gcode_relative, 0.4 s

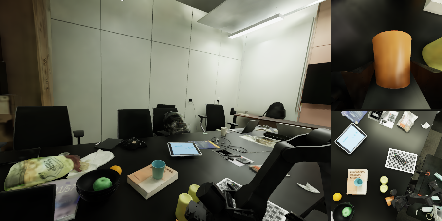R 277 277 37, 47 46 -75, 70 -71 1, 63. Camera -30 534 518, 89 -44 -13, -44 -90 6

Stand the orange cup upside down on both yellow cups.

G91 G1 X0.1 Y-0.7 Z18.9 A4.4 B4.7 C-7.2 S44.2
